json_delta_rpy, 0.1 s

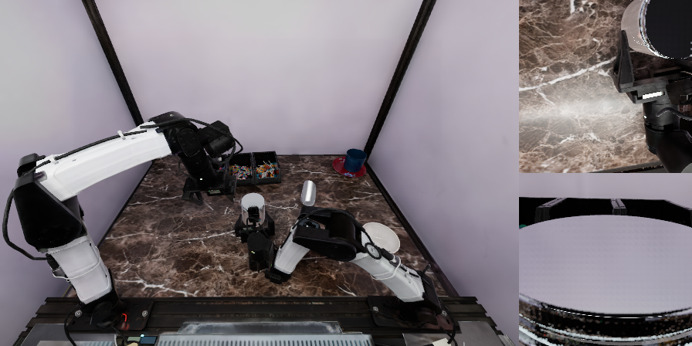R 306 24 35, 100 9 -2, 9 -100 3, 93. L 226 126 215, 12 -15 -98, -3 -99 15, 94. Camera -173 2 651, 76 0 -64, 0 -100 0

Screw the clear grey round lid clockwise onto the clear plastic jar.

{"right": {"position": {"x": 0.4, "y": -0.3, "z": -0.1}, "grip": 1.00}}
